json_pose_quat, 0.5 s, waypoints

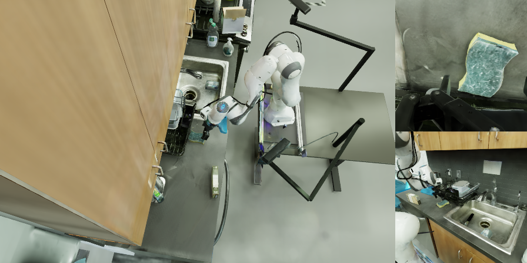R 499 231 206, 29 -3 -96, 4 100 -2, 89. Camera 508 1063 1856, 1 -45 -89, -100 -4 1
{"arm": {"position": [0.499, 0.231, 0.206], "rotation": [0.146, 0.020, 0.989, -0.012], "gripper": 0.089}}

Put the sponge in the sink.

{"arm": {"position": [0.510, 0.239, 0.199], "rotation": [0.147, 0.018, 0.989, -0.006]}}
